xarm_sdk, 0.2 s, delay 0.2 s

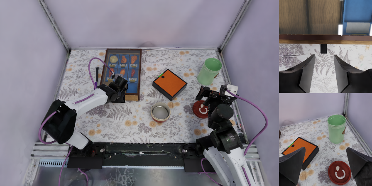R 226 -318 292, 98 -22 -3, -22 -97 -10, 87. L 285 148 80, 52 0 -85, -2 -100 -1, 41. Camera -174 -3 966, 49 3 -87, 1 -100 -2
right.set_servo_cartesian([225.7, -318.0, 291.5, -104.0, -83.9, -88.7])
right.set_gripper_position(850)
left.set_servo_cartesian([284.8, 148.2, 80.2, -179.1, -31.4, -1.7])
left.set_gripper_position(396)

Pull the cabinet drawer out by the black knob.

right.set_servo_cartesian([225.7, -318.0, 291.6, -103.9, -83.9, -88.8])
left.set_servo_cartesian([292.4, 148.6, 63.6, -179.6, -32.5, -1.4])
left.set_gripper_position(390)
